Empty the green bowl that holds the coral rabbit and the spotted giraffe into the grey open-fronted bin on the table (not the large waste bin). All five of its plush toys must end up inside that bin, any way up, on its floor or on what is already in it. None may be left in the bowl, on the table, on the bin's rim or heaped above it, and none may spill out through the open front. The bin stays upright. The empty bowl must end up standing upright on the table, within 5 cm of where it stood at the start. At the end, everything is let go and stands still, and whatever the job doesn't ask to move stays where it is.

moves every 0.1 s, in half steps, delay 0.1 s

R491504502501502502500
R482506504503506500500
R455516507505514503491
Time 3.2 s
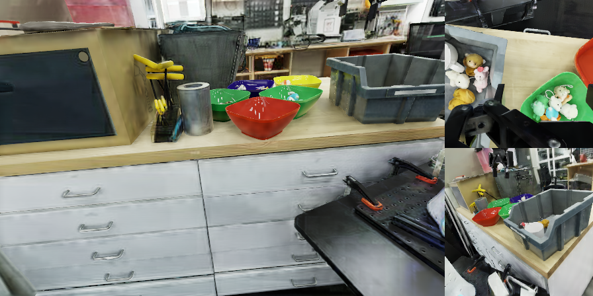C528 R590504426488596476402485488088e621431325

R430524512508522504491
R394536517515532506484
R368546520518540506491
R345556523520550510483
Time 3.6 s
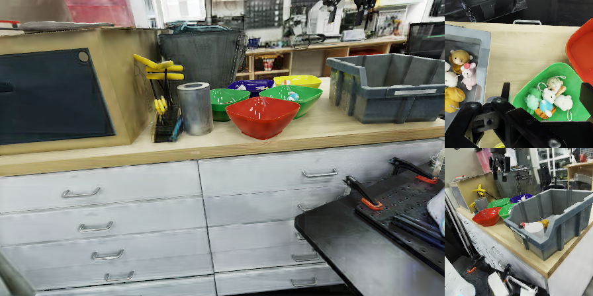C528 R578508429483597484401483499069e620431325

R332564523521554511491
R329570528523558513484
R328576531523560513492
R335580536523560513484
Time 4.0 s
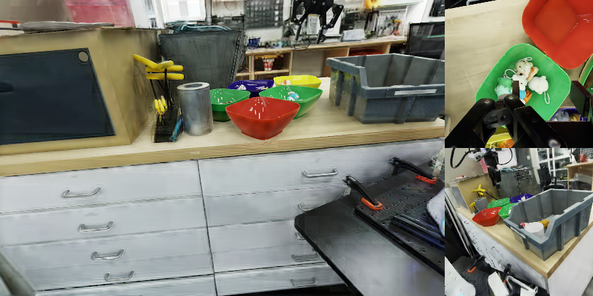C528 R552518434476597501405477522051e617431326

R339584541521560511491
R360582542519554511483
R381578543516548510491
R413566541513538507484
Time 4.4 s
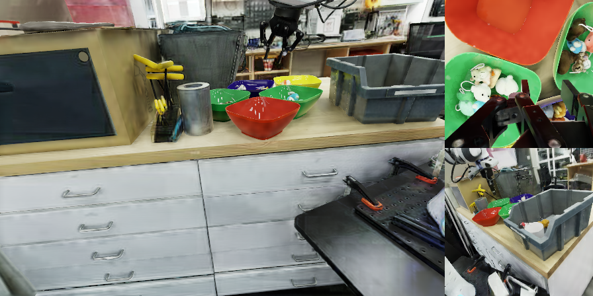C528 R530530438474595518415469543032e610432333

R436552538511530507492
R447546536507520505492
R453542537504512505500
R459536535502506503500
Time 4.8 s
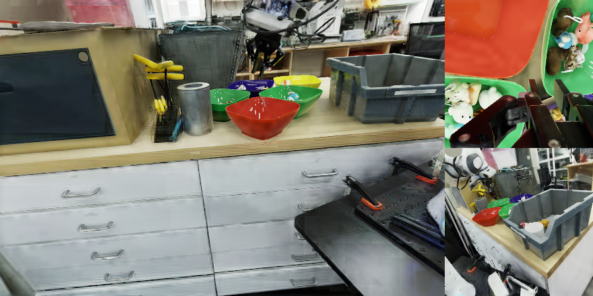C528 R522539442475593525421465551024e605433341

R464532536
R474520528
R480508520
R484500515
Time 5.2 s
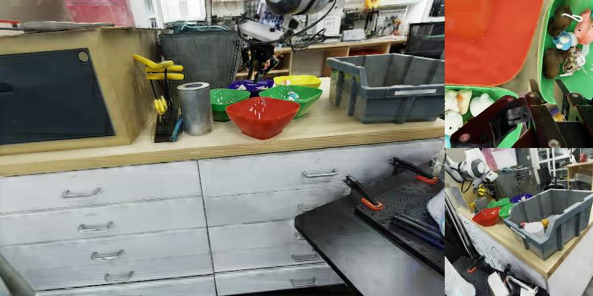C528 R519544445475593525422465551023e603434346

R489494511
R490492510
R492494509
R492496509
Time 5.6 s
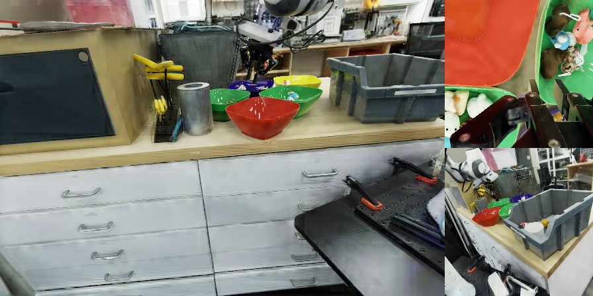C528 R518543446474593526422464552023e603435347

R495500507
R498502504
hold
hold
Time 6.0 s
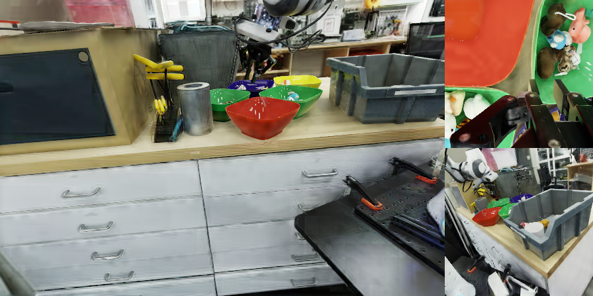C528 R517543446474593526423464552023e602435348

hold
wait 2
R497504502
R495512507
R490532513
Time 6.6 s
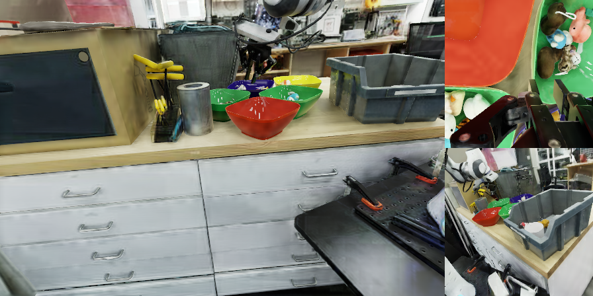C528 R517543447474593526423464552023e602435349

R485552520
R481568525
R478578527
R479580529
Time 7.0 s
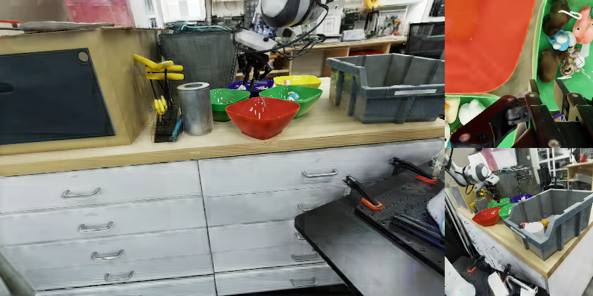C528 R515551449474593526422464552023e600438354

R481578528
R486560521
R490544516
R493524511
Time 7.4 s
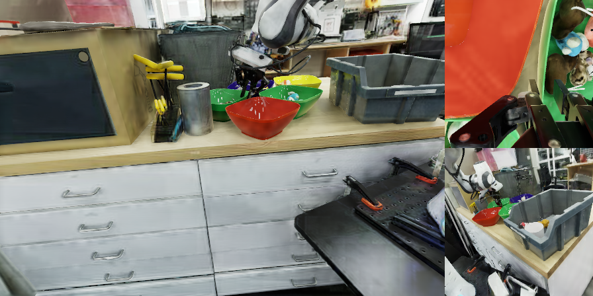C528 R513561451474593526423464552023e596441362

R497508505
R500502503502500499477
R503500500502500499477
R506500501502500499480
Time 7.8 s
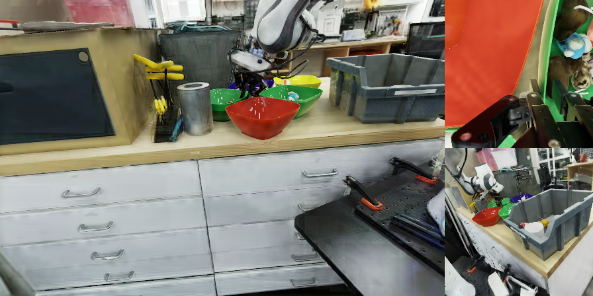C528 R512562452473593525423464552010e595442364

R507500499502500499490
R506500498
R506500498
R510490497
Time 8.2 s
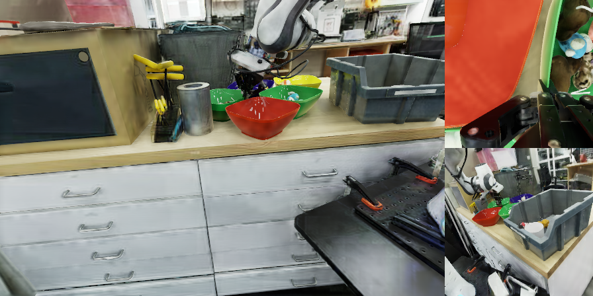C528 R512562452473593526423464552003e596442363

R513478497
R520446500
R526416500
R541372503
R554340504498496497498
R581324503496494495498
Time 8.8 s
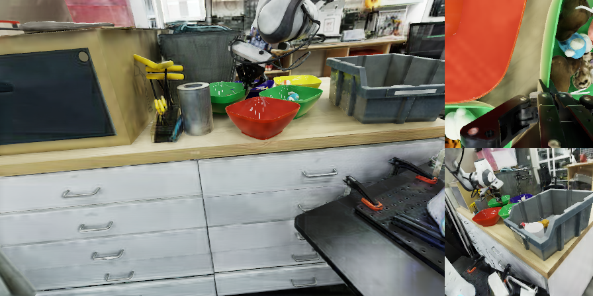C528 R515551455473593527424463553003e599439357

R603320498495492497498
R632342493495488497498
R653364487493486498498
R670394483490486497498
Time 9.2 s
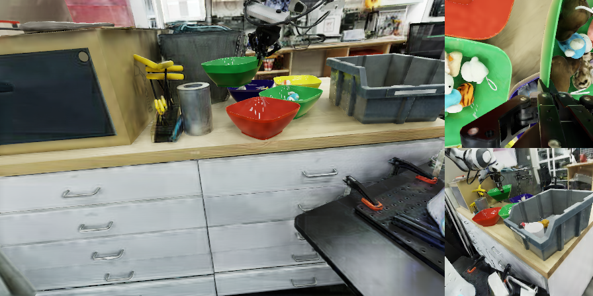C528 R531527458475593525422465552003e606434345

R679414479490486497498
R685430474489484499498
R685440469490482500498
R683446468490482500498
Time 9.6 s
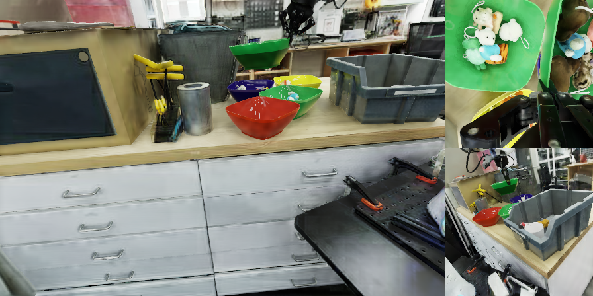C528 R560516459477595520419470550003e613432335

R680450467490482500498
R679456469489482499498
R677456473489482499498
R678458480488482497498
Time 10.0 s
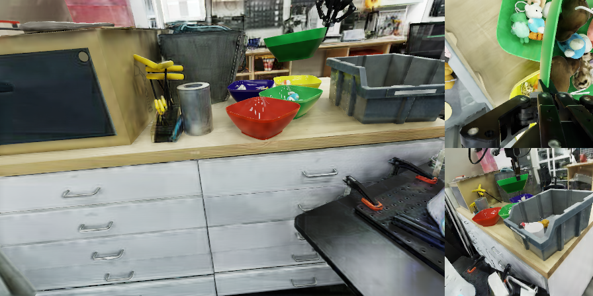C528 R589511458478597515416474547003e618431330

R678458487488480494498
R680460493487480493498
R680464499485480491498
R680466509484480487498
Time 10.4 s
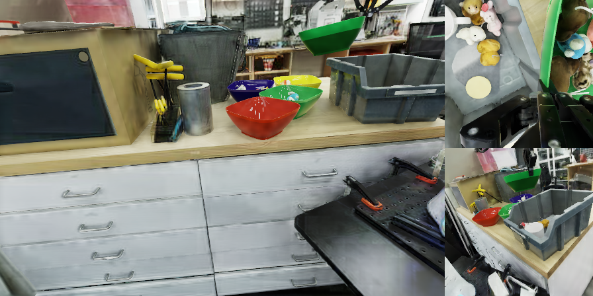C528 R618506456482598509412480543003e620431331

R682470515482480484498
R674470521480478478498
R667470524477478475498
R637470525476480473498
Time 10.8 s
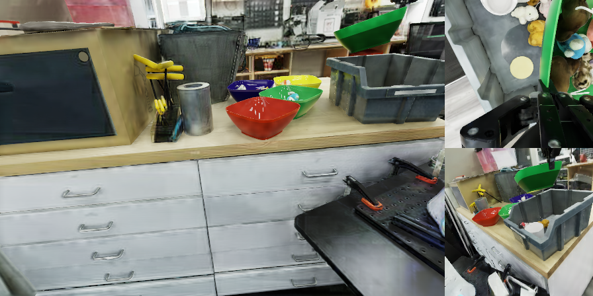C528 R647503457494600501408494539003e622432340

R612472526477482475498
R573476522481484479498
R546480517486486486498
R525482509489490493498
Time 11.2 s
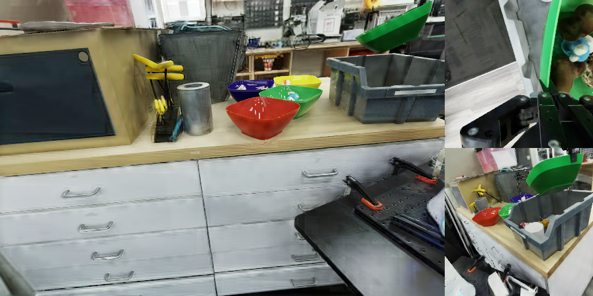C528 R662501461507599493406509534003e623435350

R510482500493492498498
R503484495494492502498
R501484492494492502498
R498486491495492504498
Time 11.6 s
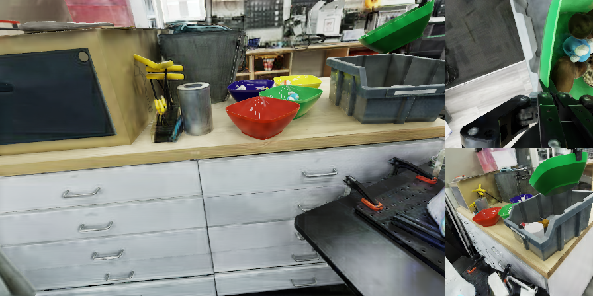C528 R663500462510599491406512533003e623435353

R499488493495494504498
R499490496497494502498
R498494497
R497498500
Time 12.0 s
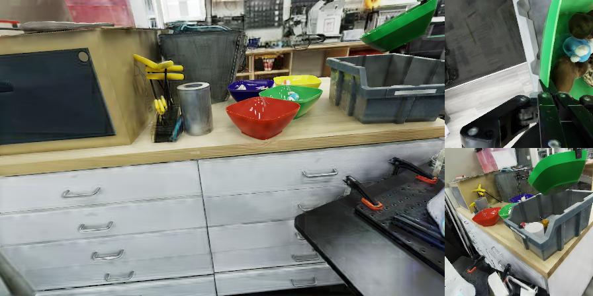C528 R663499461509599490405512530003e623436353

R496500501
R496502501
R496502501
R496500501
R496500501
hold
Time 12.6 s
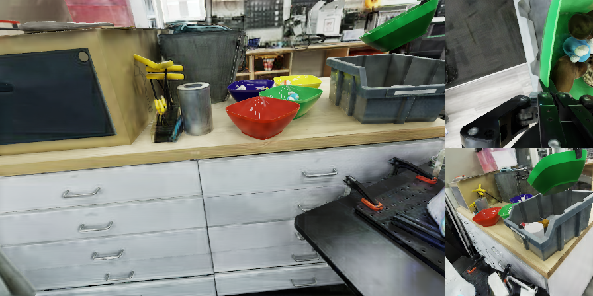C528 R663499461509599490405512530003e623436354

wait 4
R497502500496502495498
R496504498492502493498
R490512500481504482498
R488520501472506471498
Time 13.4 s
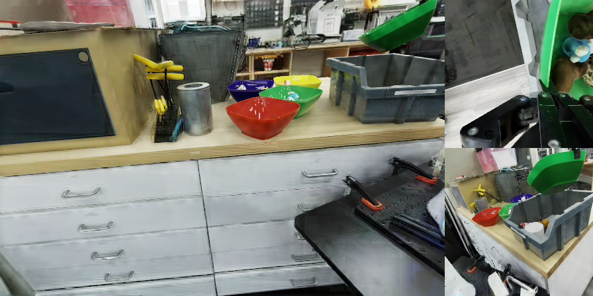C528 R662499460509599487405513529003e622436356

R480536513461508457498
R474550525453508450498
R466566537451504444498
R464576548451500442498
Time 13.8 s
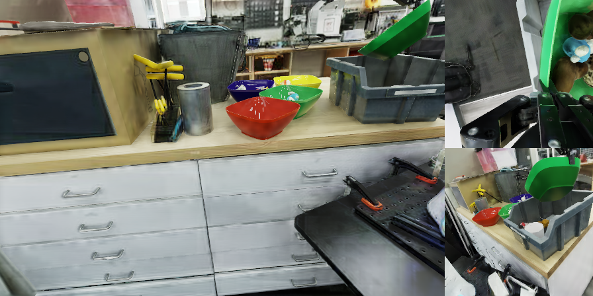C528 R657505460527590467410536524002e618441366

R463576550456496441498
R464570548459492441498
R465548543467490445498
R464526538472490448498
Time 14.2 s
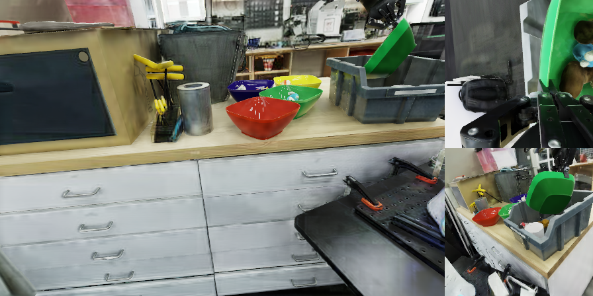C528 R649517466552570450423563508002e609453382

R466504534477488452498
R466488532480488455498
R465480530483488455498
R464476528481486456498
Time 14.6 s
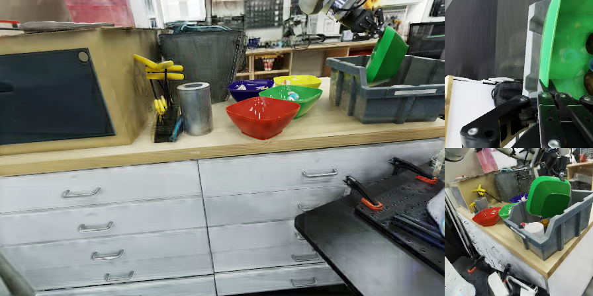C528 R642518469569550447438578494002e600463391

R464476528481486456498
R464476528479484458498
R473480524483488465498
R483484521486490473498
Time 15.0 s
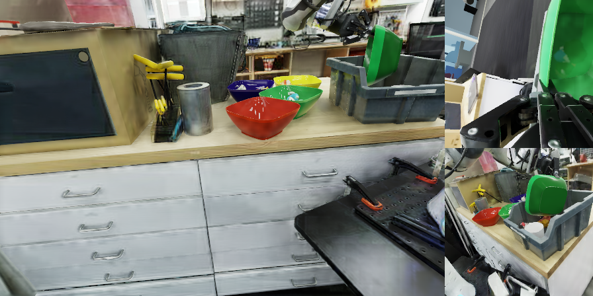C528 R635516472580531449455588483002e594471394

R498486517492494483498
R510488513494496489498
R515488509496498495498
R516488508
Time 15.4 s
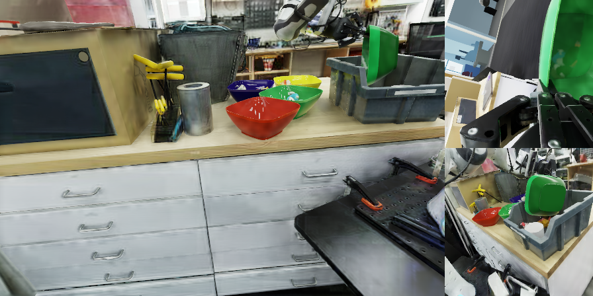C528 R633516473583525450460590480002e590475396

R513490507
R512492506
R509496505
R508500504
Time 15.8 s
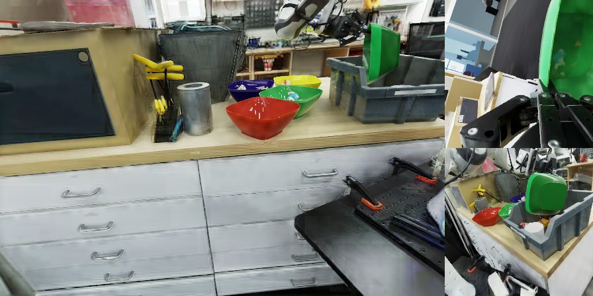C528 R634514473583524450461590479002e591475396

R505502503
hold
hold
hold
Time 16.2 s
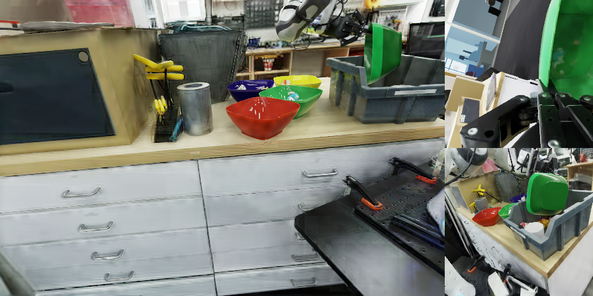C528 R635514474584523450462590478002e591476396

hold
hold
hold
hold
hold
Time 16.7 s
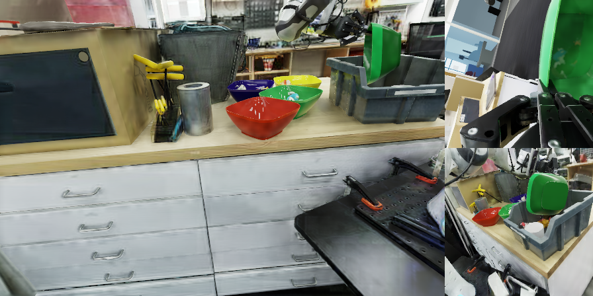C528 R635514474584524450462590478002e591476396

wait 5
R501488494
R504476492503502500498
R513446484505502506498
R521418478510504513498
